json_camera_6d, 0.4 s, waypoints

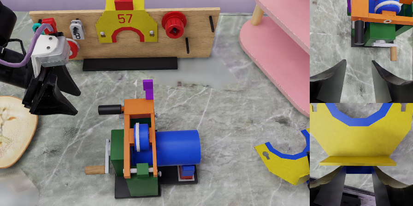R 345 161 612, -10 4 99, 95 -30 11, 44. L -162 -7 589, 84 29 45, 4 80 -59, 45. Camera 706, -1 -51 -86
{"right": {"position": [0.345, 0.161, 0.612], "rotation": [-0.303, -0.953, 0.007, 0.947, -0.300, 0.110], "gripper": 0.044}, "left": {"position": [-0.162, -0.007, 0.589], "rotation": [0.536, -0.516, -0.668, 0.037, 0.805, -0.593], "gripper": 0.045}}

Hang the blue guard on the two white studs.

{"right": {"position": [0.359, 0.144, 0.592], "rotation": [-0.566, -0.732, 0.379, 0.814, -0.570, 0.116], "gripper": 0.040}, "left": {"position": [-0.162, -0.007, 0.588], "rotation": [0.536, -0.516, -0.668, 0.037, 0.805, -0.593], "gripper": 0.046}}
